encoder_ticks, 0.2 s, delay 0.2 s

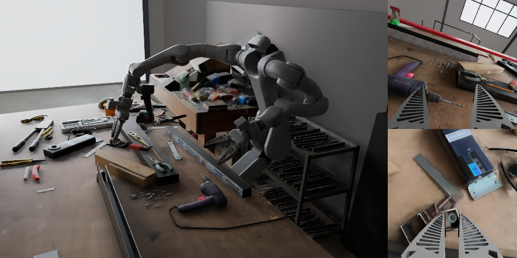R joints 28 -35 -133 -44 111 -47 13, 701 -378 39, 36 6 -93, 17 -99 0, 30. L joints 133 -17 -16 -169 -20 46 -9, 363 264 139, 90 -2 -44, 12 -95 30, 112. Camera 977 1679 822, -33 -88 -34, -94 35 0
2364,1652,538,1548,3306,1511,2198,30,3558,1857,1869,121,1820,2568,1940,112

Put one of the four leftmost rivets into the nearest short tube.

2375,1647,537,1541,3305,1504,2196,30,3169,2042,1653,201,1268,2957,2437,83
